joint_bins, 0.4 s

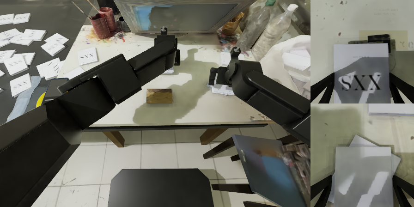R joints -34 37 53 -96 -46 -54 64, 595 -263 19, 47 -9 -88, -17 -99 1, 97. L joints 53 1 -64 59 45 51 -63, 697 -11 32, 45 -1 -89, -1 -100 0, 87. Torso joints 100. Base. Camera 219 26 482, 50 0 -86, -1 -100 0

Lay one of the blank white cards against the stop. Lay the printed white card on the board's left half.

129 127 127 129 128 128 127 232 128 128 128 128 128 128 128 208 128 128 128 128
